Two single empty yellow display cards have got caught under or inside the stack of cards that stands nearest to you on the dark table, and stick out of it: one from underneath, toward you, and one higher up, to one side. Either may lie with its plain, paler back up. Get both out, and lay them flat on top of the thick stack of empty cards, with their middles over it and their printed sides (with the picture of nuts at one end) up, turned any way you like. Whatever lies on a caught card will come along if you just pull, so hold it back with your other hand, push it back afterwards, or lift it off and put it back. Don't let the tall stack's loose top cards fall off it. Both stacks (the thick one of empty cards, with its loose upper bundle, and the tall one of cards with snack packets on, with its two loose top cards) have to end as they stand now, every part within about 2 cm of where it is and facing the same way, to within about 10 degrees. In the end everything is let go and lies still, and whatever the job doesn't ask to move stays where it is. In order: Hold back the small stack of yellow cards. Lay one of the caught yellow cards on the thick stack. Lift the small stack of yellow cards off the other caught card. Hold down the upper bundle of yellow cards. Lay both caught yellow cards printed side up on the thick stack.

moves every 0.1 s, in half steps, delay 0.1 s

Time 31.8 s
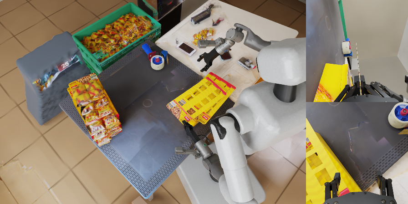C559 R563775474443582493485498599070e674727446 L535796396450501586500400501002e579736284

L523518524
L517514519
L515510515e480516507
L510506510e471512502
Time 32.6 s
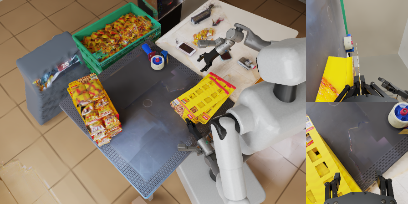C559 R563775474443582493485498599070e674727446 L540801401451501587501400502002e574742287

L504512505e480512507
L505508503e476510503
L505502503502502501527
L504500500500502500527
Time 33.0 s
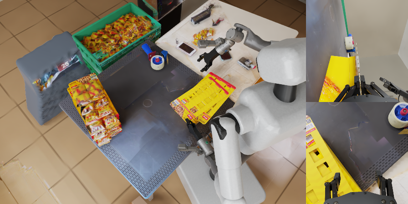C559 R563775474443582493485498599070e674727446 L540802402451501587500400501004e572743288

L502500501500500500521
L502498501501500498505
hold
hold
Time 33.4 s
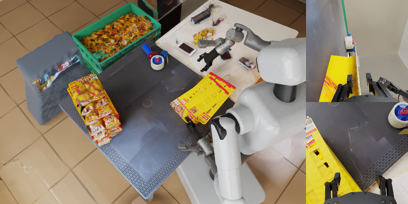C559 R563775474443582493485498599070e674727446 L540803402451501587500400501028e571743288

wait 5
L515500472
L529500447
L534506439
L522506460
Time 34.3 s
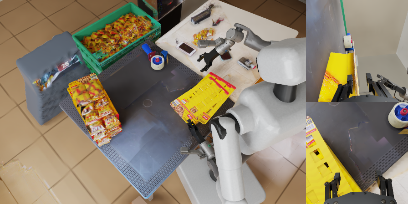C559 R563775474443582493485498599070e674727446 L543801397451500587500400500028e572741286

L508498468498500499505
L499492468500500500505
L495492468
L494492474e485484485
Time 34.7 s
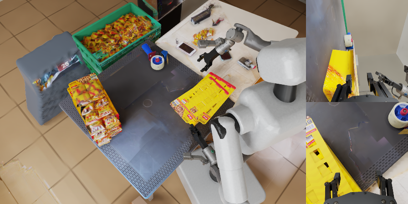C559 R563775474443582493485498599070e674727446 L546801389451501587500400500032e573736282

L494492478e486486488
L500494484
L499496486
L496496486
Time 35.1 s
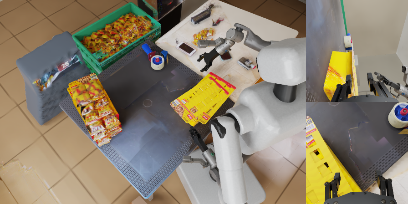C559 R563775474443582493485499599070e674727446 L545799385451501587500400500032e571734280

L496496486
L496496486
L496498491
L495500497
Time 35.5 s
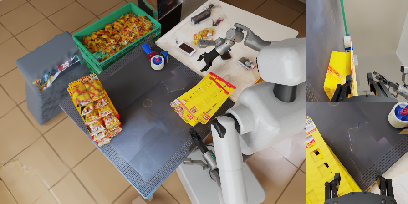C559 R563775474443582493485499599070e674727446 L545799383451501587500400501032e571732279

L496500500
hold
hold
hold
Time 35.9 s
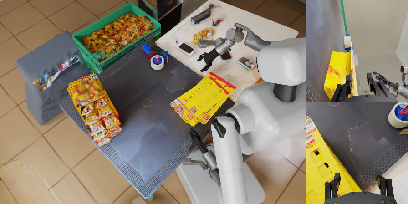C559 R563775474443582493485499599070e674727446 L545799383451501587500400501032e571732278

hold
hold
hold
hold
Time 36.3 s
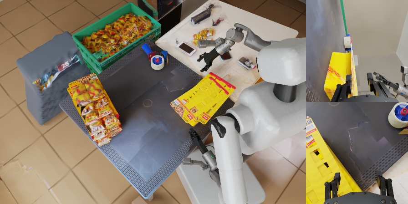C559 R563775474443582493485499599070e674727446 L544799382451501587500400501032e571732278

hold
hold
hold
hold
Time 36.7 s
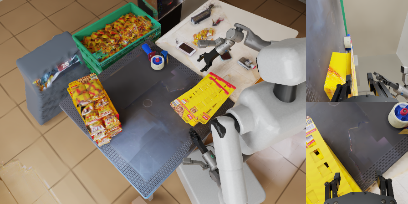C559 R563775474443582493485499599070e674727446 L544799382451501587500400501032e571732278

done
